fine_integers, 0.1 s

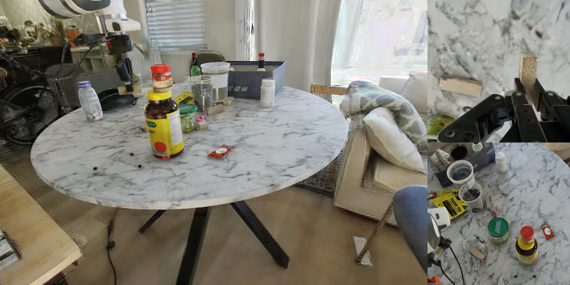R 529 64 113, 2 -1 -100, 69 72 1, 15. Camera 92 -649 280, 69 57 -45, 61 -79 -6
52905,6440,11280,11654,28892,-68,1498

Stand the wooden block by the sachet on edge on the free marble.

53289,1955,11369,11116,29382,-14,20
